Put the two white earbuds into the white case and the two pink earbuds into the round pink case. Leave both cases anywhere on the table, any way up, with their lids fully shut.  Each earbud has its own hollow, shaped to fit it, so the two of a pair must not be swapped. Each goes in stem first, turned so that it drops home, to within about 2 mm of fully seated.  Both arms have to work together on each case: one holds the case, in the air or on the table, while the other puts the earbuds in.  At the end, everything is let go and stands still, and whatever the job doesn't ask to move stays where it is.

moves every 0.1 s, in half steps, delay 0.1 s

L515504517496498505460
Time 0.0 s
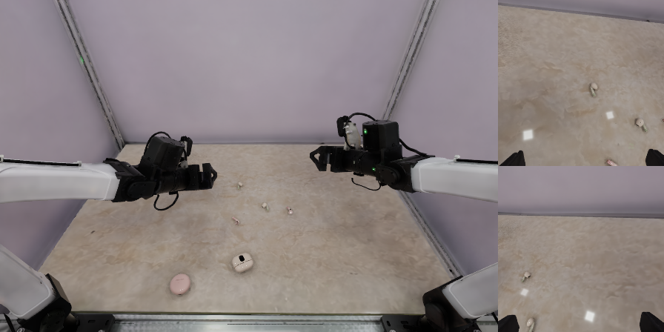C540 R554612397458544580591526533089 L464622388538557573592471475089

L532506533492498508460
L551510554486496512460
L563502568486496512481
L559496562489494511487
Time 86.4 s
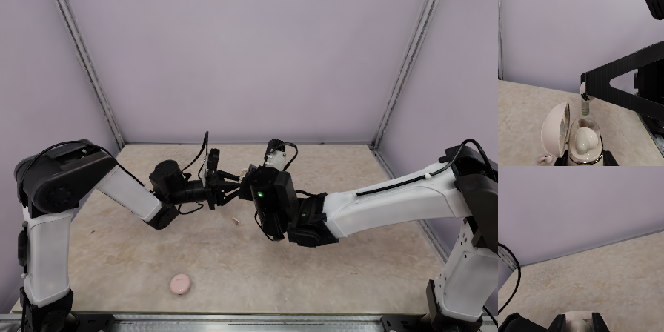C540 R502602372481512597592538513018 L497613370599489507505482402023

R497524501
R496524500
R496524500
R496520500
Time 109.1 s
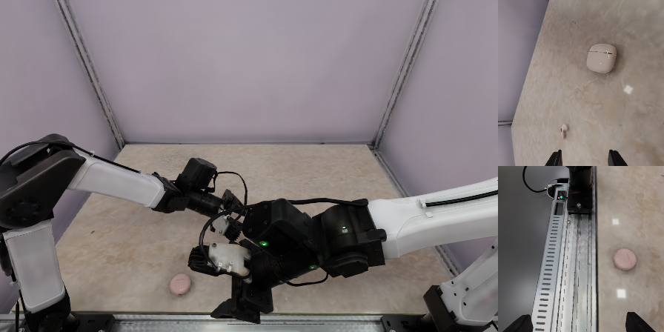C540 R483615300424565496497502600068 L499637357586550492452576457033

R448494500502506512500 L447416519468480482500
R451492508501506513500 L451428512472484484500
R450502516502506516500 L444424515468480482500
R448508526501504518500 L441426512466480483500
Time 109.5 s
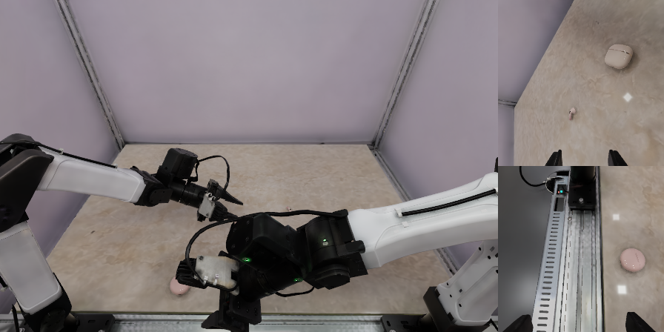C540 R479620298426567496497503600068 L491628360590543495463572442033

R450502525501504518500 L446438510469482487500
R453520530503504514500 L443430513467482486500
R456532531502502512500 L439430511465480485500
R462526523502500512500 L444446504465484490500
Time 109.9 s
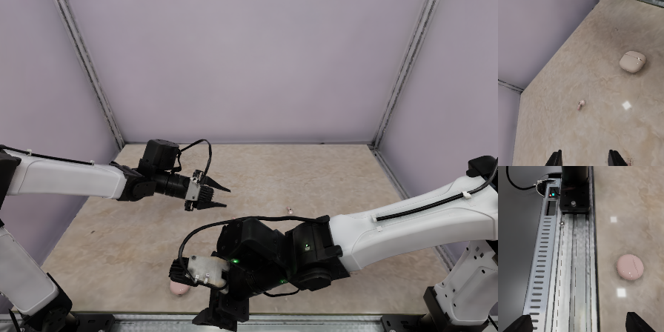C540 R474625302425566498500502600068 L484619363593537500474566429033

R463536526502498512500 L439442507463482489500
R460538527503496512500 L439438507462482488500
R461526520503496514500 L444448504465484490500
R459536526503496512500 L438444502462482488500
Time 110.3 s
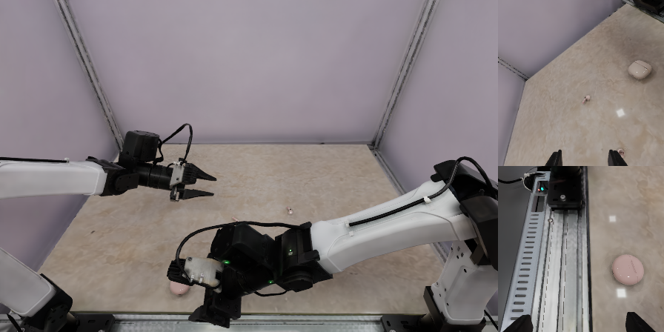C540 R470634306425566499501503600068 L475611366595532505486556418033

R456540527503496512500 L437442500458480487500
R454544537503496512500 L441450490451480483500
R453548545503496512500 L448456478448482480500
R454534557503496514500 L468474458445488477500
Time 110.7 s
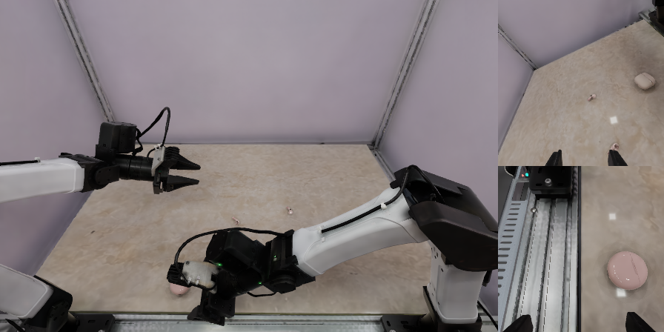C540 R468645311426567499501503600068 L467603367596527511499541409033

R453516565503496519500 L481482448444490472500
R454494563505496519500 L489482448448490469500
R454482559506494522500 L492474451450490468500
R457470536507494520500 L493466454455490468500
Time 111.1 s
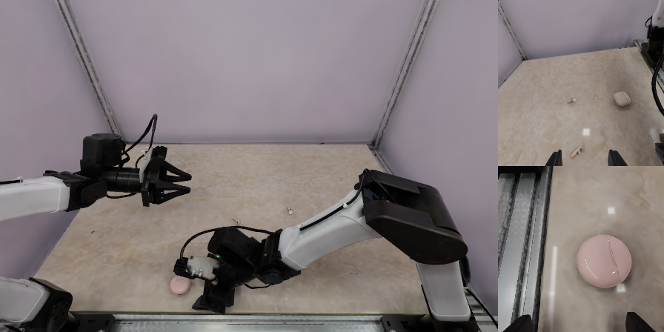C540 R467656320427568499503504600068 L463604360597520511509513401033

R459468520507492520500 L497464451456490466500
R465466507506494518500 L498466449456490466500
R466464503505494515500 L498468454456488466500
R468466504505496515500 L496468459457484469500
